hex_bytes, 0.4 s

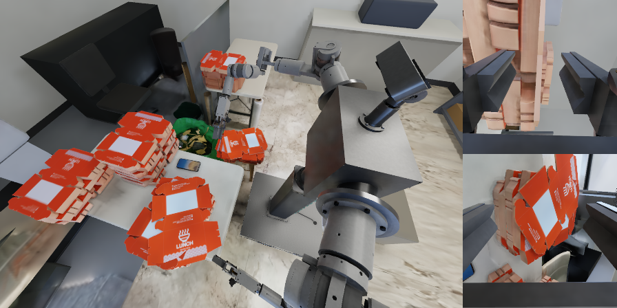R -79 653 502, -22 62 -75, -16 -78 -60, 72. L -76 872 -30, -88 1 48, -2 -100 -2, 40. Camera 1051, 0 85 53, 100 0 0

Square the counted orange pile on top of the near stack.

7F780F7F77F97F37FD000A2380094880C2CF813739
